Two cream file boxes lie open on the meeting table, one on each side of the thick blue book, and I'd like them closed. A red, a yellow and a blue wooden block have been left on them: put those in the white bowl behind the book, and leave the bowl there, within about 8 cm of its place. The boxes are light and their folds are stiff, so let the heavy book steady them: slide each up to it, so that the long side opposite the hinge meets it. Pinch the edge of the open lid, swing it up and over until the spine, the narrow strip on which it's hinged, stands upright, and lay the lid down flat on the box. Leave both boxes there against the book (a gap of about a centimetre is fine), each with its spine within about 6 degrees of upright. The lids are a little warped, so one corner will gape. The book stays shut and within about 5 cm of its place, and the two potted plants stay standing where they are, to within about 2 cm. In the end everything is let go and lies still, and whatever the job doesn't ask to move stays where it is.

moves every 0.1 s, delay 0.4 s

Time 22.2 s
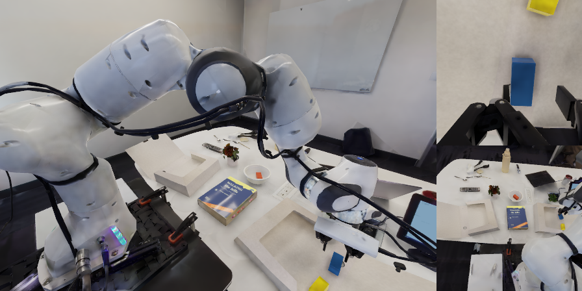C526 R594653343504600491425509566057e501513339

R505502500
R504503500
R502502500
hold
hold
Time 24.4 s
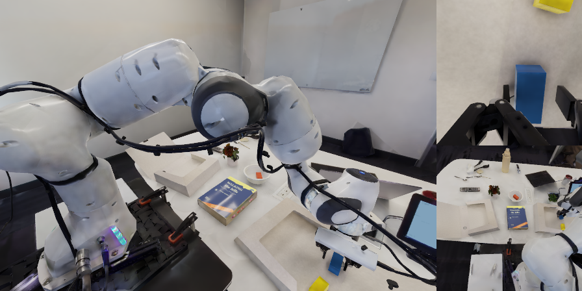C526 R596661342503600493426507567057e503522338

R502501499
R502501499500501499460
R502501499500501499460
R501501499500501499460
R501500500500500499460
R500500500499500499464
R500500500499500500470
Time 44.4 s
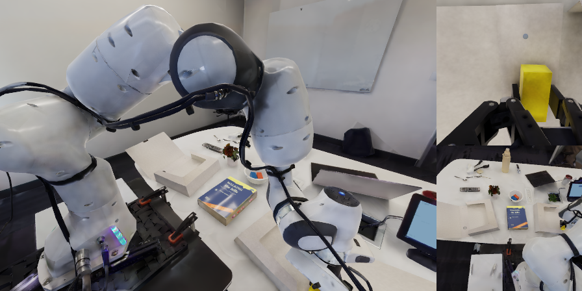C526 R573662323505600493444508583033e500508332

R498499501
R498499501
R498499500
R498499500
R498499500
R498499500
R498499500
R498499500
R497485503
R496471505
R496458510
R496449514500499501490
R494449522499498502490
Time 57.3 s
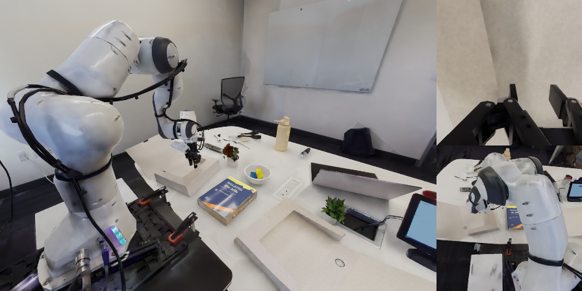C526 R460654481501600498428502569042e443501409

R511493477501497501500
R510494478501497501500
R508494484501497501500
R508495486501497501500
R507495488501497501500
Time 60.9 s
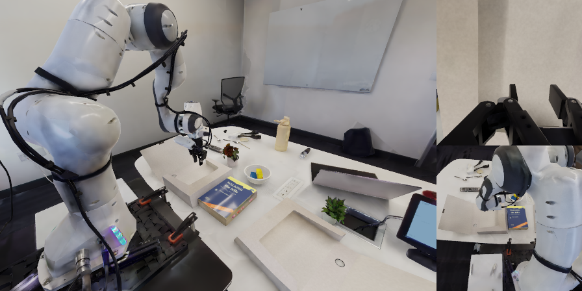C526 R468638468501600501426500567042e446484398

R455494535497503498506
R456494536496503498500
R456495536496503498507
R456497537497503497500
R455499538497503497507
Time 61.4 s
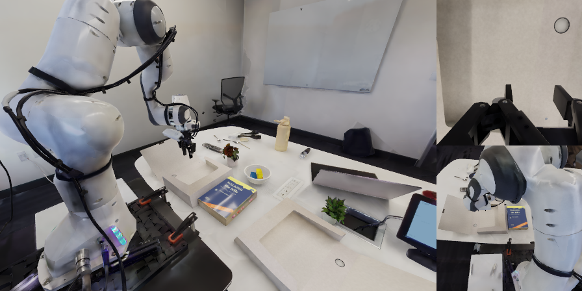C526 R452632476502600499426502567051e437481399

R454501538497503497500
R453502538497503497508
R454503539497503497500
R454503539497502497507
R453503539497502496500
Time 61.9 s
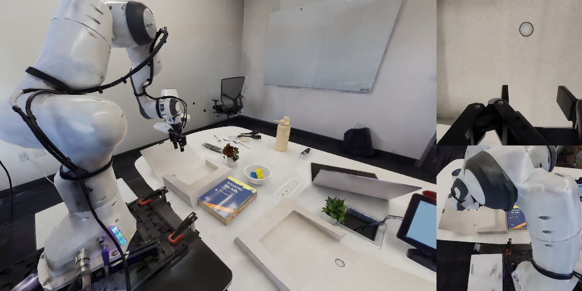C526 R438626486504600496426505567060e429482401

R452503539497502496507
R451503539497502496500
R451504539497502497506
R452506539497503497500
R462509532498503498500
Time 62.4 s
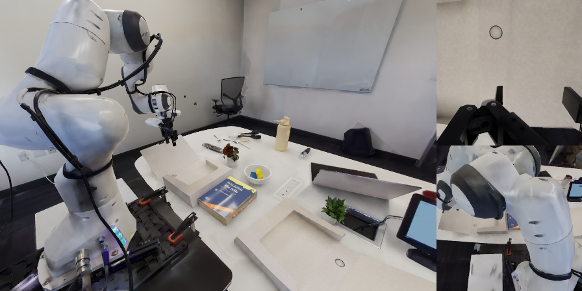C526 R425623496506600494427509567070e422486404

R465512530498502498500
R467514527499502498500
R467514526
R470513521
R471513519
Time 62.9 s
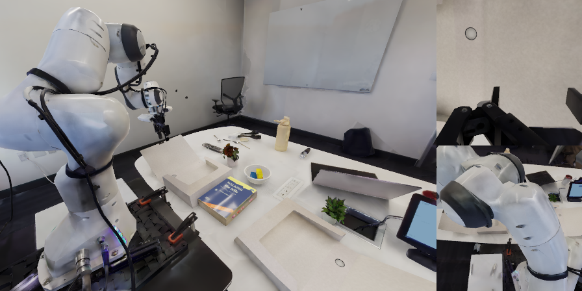C526 R412620506508599492427512567077e416493408

R473513517
R475513516
R475513514
R475513513
R475512512
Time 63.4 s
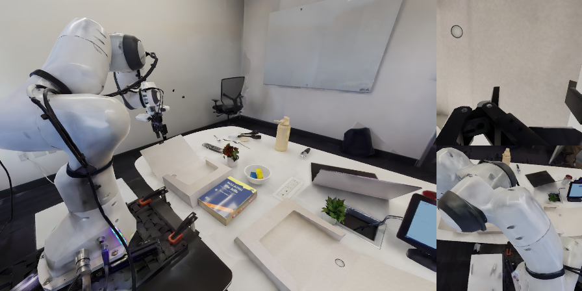C526 R407621512509599491427513568077e414499411

R474512512
R475512510
R477511508
R479511506
R480510505
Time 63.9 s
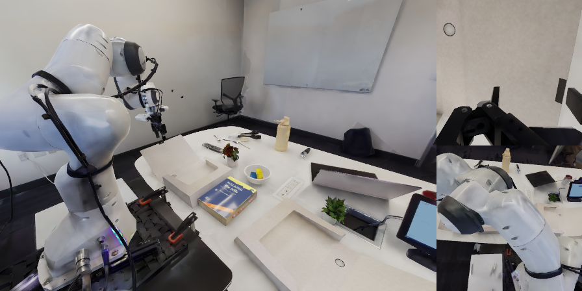C526 R405622515510599491427513568077e413503413

R481510504
R482508505
R486504507
R493498508
R499495507
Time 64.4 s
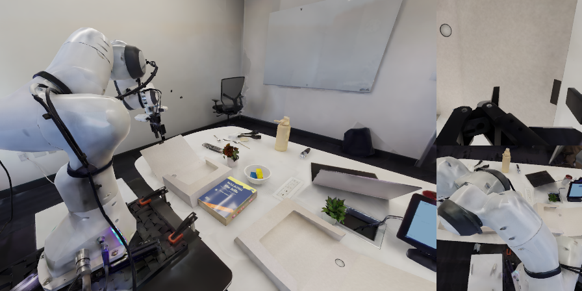C526 R403623516510599490428514568077e412506414

R503494505
R503496502
R502498499
R500500497
R499501497
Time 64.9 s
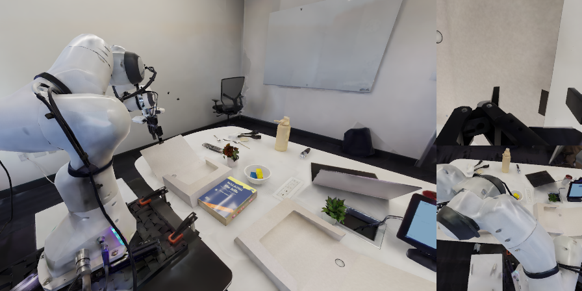C526 R398625517511599490429514568077e410510415

R499501497
R499501497
R499501497
R500500497
R500500498
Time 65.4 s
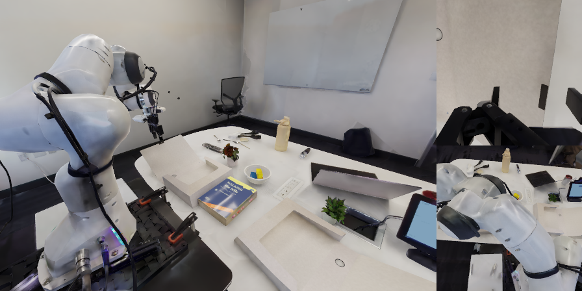C526 R399625518510599491429514569077e410510415

hold
hold
R499498500
R499498500
R500498500
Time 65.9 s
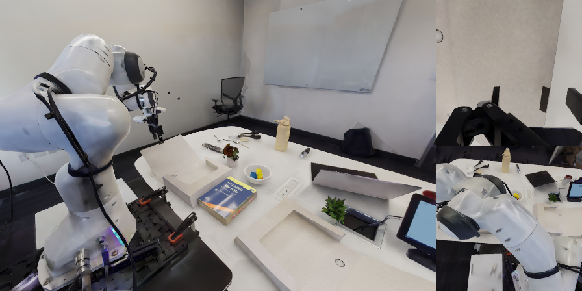C526 R399625517510599490429514569077e410510415

R500498500
R500498500
R499510500
R499523500
R499533500
R499540502
R499539504
R499536506
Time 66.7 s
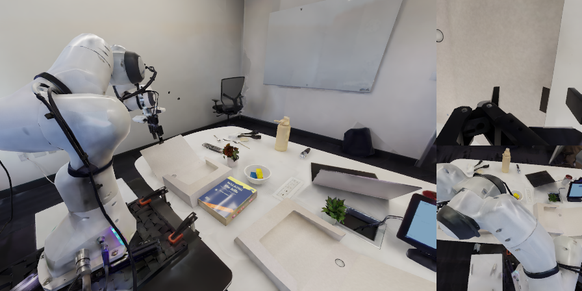C526 R399625517510599490429514569077e410510415

R499528509
R499522511
R503505507500501501476
R507490502499502501476
R512477496498503502466
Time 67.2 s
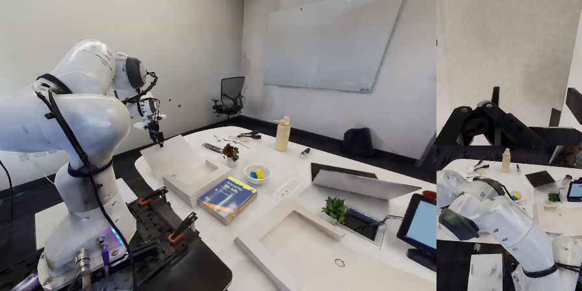C526 R399636514510599489428515568077e410514416

R515467489497503502476
R522463479495503502477
R526462471494503502486
R528464465493503502487
R529466461493503502494
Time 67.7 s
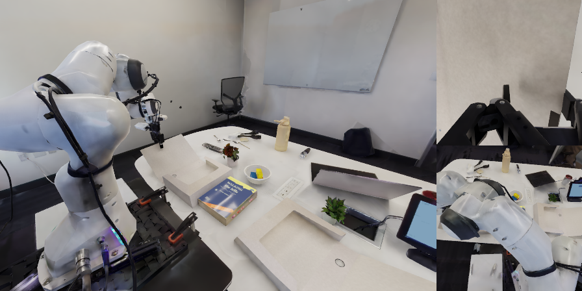C526 R400635515508599490429513569052e411514416

R529469459493503503488
R529472458493503503494
R530475457493503503489
R530477457493503503494
R530481457494502504487
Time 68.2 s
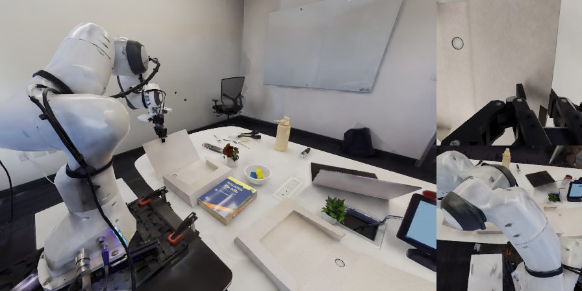C526 R409622509504599486431513571026e416501412

R530484458496502505491
R530488460502501509486
R529491462509501514493
R530495463514500516495
R533497460517500517500
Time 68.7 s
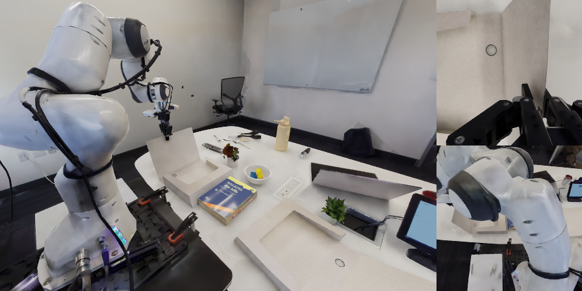C526 R422614495499598479433515573007e424487405

R534500459517500517500
R534503460517500517500
R533504461517500517498
R533504463518500516498
R533504465518500516498
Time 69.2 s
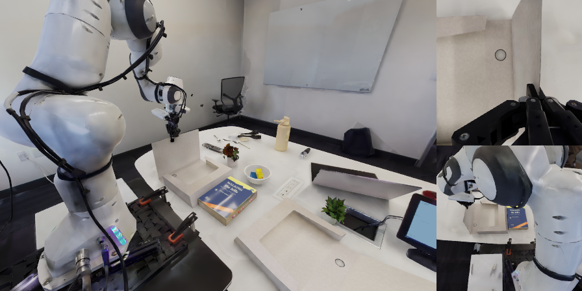C526 R432612485480598493433492574002e434476395

R533503466518500517498
R533504467517500517498
R533507469517500517498
R532512471517500518498
R531517473518500519498
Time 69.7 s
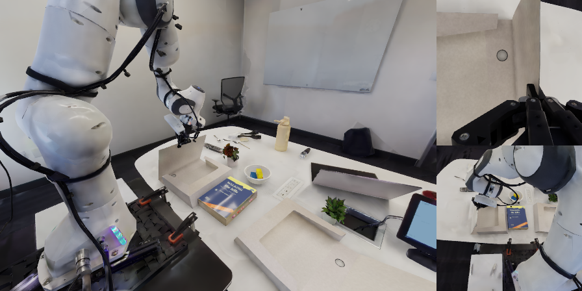C526 R444615472458589515439460569002e450472384

R531522474518500520498
R531526475518500521498
R531530479518500521498
R533532483519501521497
R534536485519501521498
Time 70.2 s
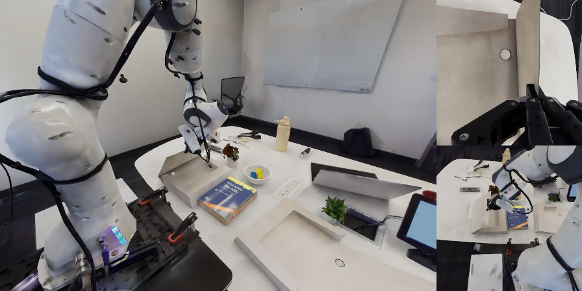C526 R455616459440573533450434556003e467475373

R534539486519501521498
R533535488516500517498
R532530489513500514498
R531522489509500510498
R531515488506499506498
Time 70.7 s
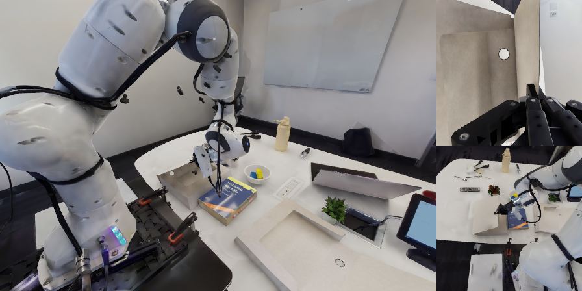C526 R464624447426547547469413539003e486490363

R532510486503499503498
R534506484
R536505483
R536504482
R530505486
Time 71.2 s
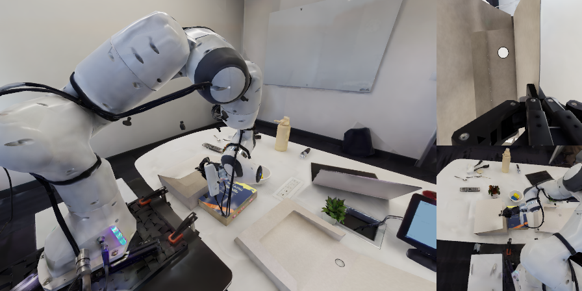C526 R470631442420528554484405526003e497506357

R524505491
R519505495
R516505497
R516506497
R516506498
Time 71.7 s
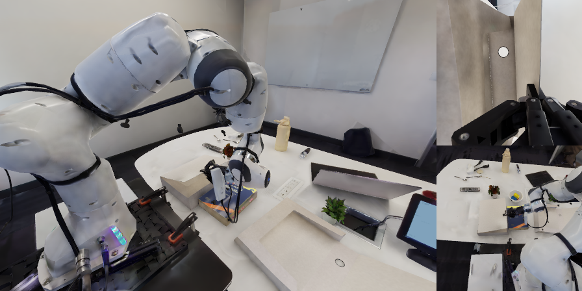C526 R477631437420527554485404525003e498508354

R516506498499499500538
R515507498498499500538
R514507499498499500536
R507505500499499502527
R498503502500499502518
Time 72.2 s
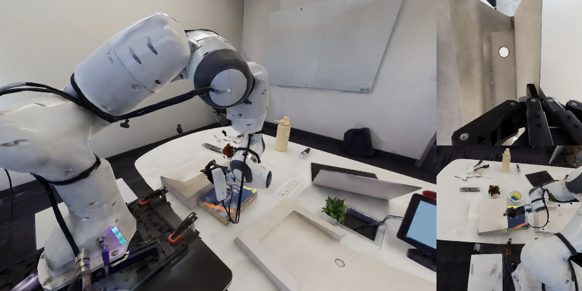C526 R477631436420526554485404524004e498508353

R494503503500499502510
R494501502
R496499502
R499498501
R501497500
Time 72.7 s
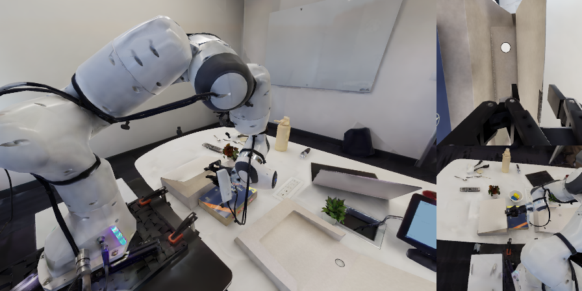C526 R482632435420528553484405525040e499509353

R501497500
R500497499
R500497499
R500497499
R500497499
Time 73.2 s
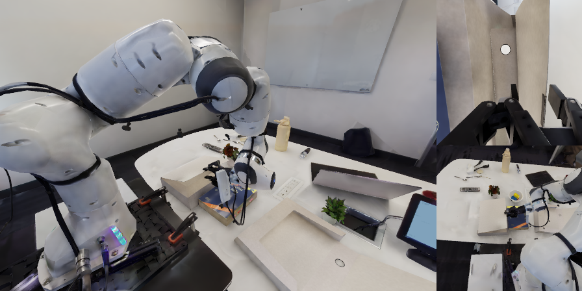C526 R481633436419527553485404525040e499510354

R500497499
R501502498496500493500
R503507498492500487500
R504512497489500481500
R502514497486500478500
R501513497485499477500
R500512496484500477500
R501511494483500478500
R501511492482501478500
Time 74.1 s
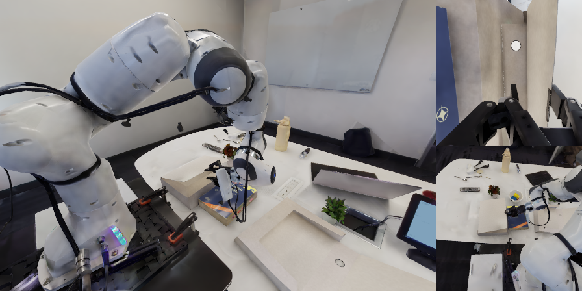C526 R483635436423538551475408530040e497506356

R502510490481501479500
R502510489481501479500
R503510488481501479500
R503510488481501479500
R503511487480500479500
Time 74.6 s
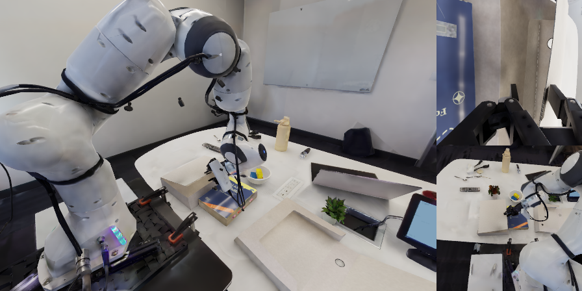C526 R484640437435565540453425545040e489495364

R504512488481500479500
R503509489486500484500
R503508490489500487500
R505509489491501490500
R507511488491501490500
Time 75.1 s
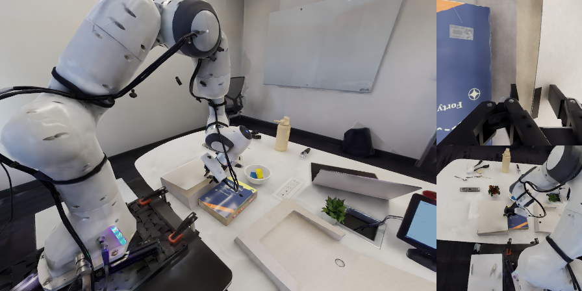C526 R485643436454585523438450560040e479487375

R507512489491501489500
R505511491493500490500
R503509494495500493500
R503507494497500495500
R505506493498500496500
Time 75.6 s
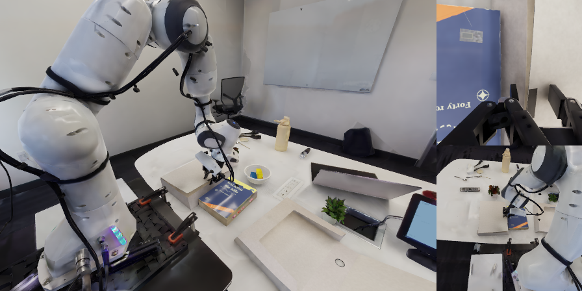C526 R485646435465593512432467566040e471485383

R506505492499500497500
R505505493499500497500
R504505494
R502505495
R501504497
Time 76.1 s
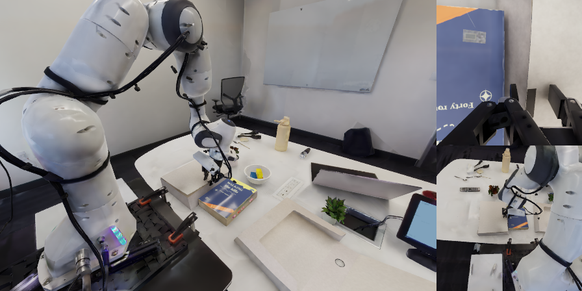C526 R485647434470595507431473567040e467485386

R500503498
R500503499
R500503499
R500502499
R500502499
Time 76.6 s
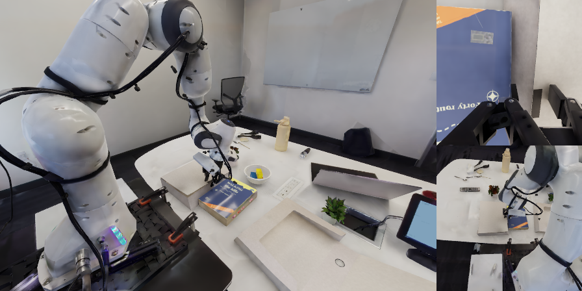C526 R486648433472596507430475567040e467485387

R500502499
R500502499
R503488497498500497500
R505473495497501493500
R514465488497501490500
R520458483498501489500
R527463477499501492500
R532471473500501495500
R535480470
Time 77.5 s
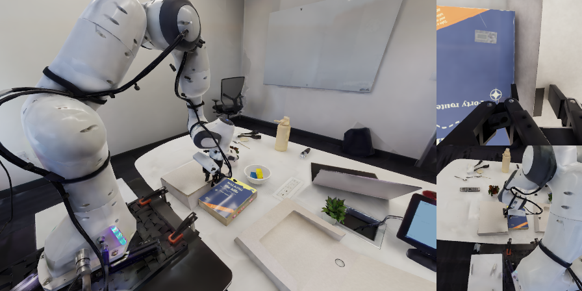C526 R487647432476597505429479568041e465484387

R537487470501500498500
R537490471
R537491472502498499500
R538492475502497499500
R539492477502497499500
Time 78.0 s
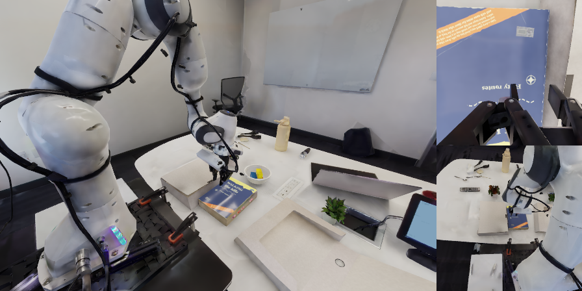C526 R499640423486599502429489570041e462478384

R541493478502497499500
R541495478502498499500
R541497478
R541498478501498500500
R542499478
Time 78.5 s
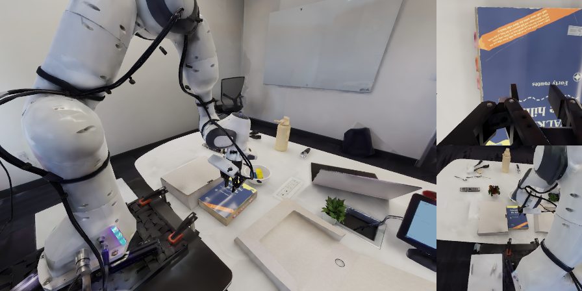C526 R513639410489599501429492570041e467478379

R542500478501497500500
R542500478501497500500
R542500477501497500500
R542500477501497501500
R542500478502497501500
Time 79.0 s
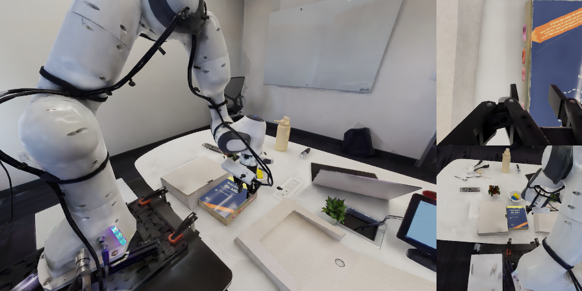C526 R528639399493600500429495570041e472480375

R543500478502498501500
R543500478502498501500
R544501477501498501500
R544501477501497500500
R544501478502497500500
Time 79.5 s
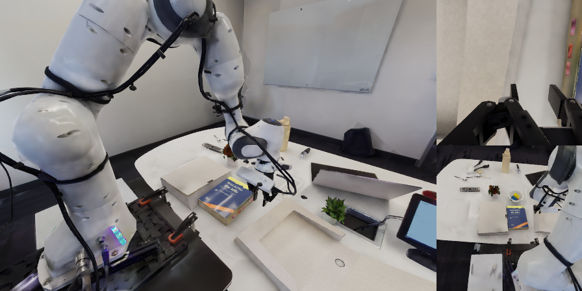C526 R542639389496600499428498570040e478483371

R544501478502497500500
R543505478502497501500
R543510478502498501500
R538522483502498501500
R532532487502498501500
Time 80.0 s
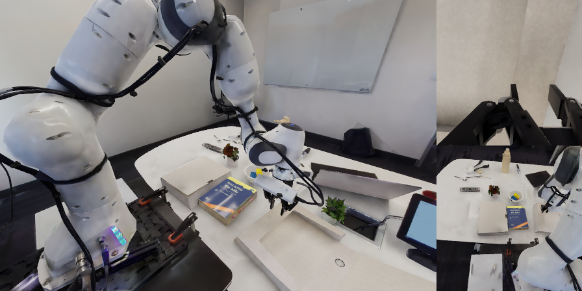C526 R557640378499600499428500570040e484488366

R520540496502497501500
R510544503502497502500
R494531515503497501500
R482517522503498500500
R472504527504498499500
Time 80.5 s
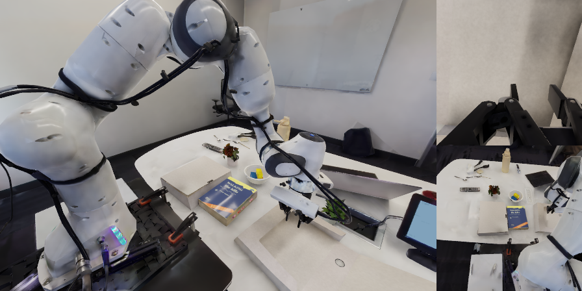C526 R569646368500600498428502570040e490495363

R465495528503499499500
R471491523503500500500
R469487521503501501500
R471485519504502501500
R472484518504502500500
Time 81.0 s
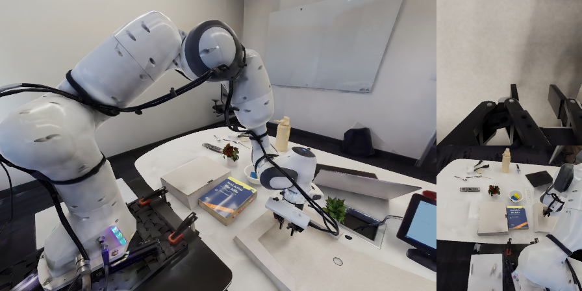C526 R563659371500600497426502567040e493503365

R478484515504502500500
R480485514503502500500
R483485513503502501500
R484486513503502501500
R486486513503502500500
